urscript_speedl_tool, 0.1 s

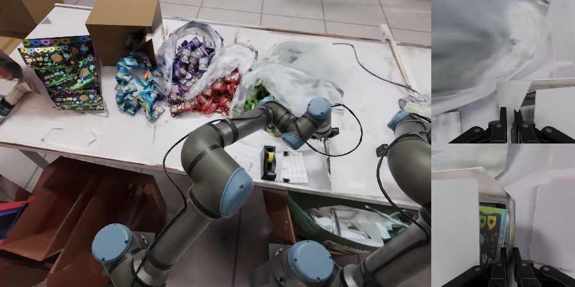R 719 918 541, -45 87 19, 89 45 6, 10. L 498 896 610, 44 87 21, 90 -42 -14, 12. Camera 1026, 2 84 54, 100 -3 0

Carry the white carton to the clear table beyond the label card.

speedl(in_tool([-0.011, 0.206, 0.008, 0.00, 0.00, 0.00]), a=5) # right
rq_move(255) # right
speedl(in_tool([-0.019, 0.122, 0.167, 0.00, 0.00, 0.00]), a=5) # left
rq_move(255) # left
